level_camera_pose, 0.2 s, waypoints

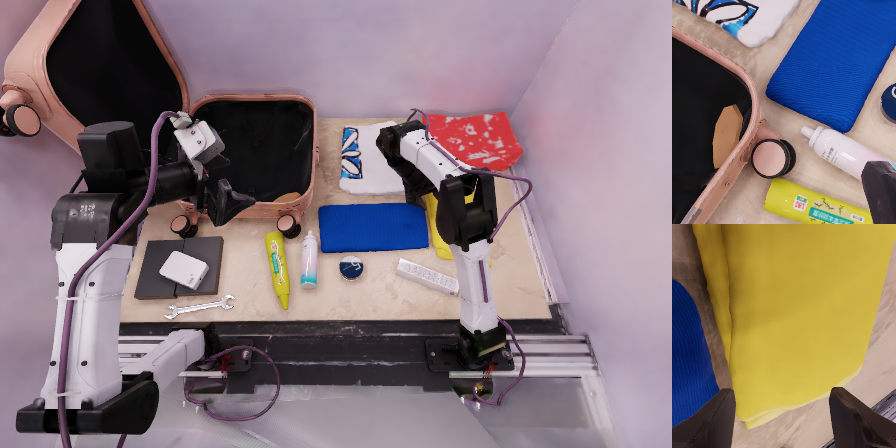R 267 783 501, 61 79 4, 79 -61 0, 44. L -176 496 362, 76 36 55, 55 11 -83, 90. Camera 858, 0 88 48, 100 0 0
R567696375561579504579439500044 L456624340576536555555511417090

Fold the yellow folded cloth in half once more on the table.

R567685375547585524588452498069
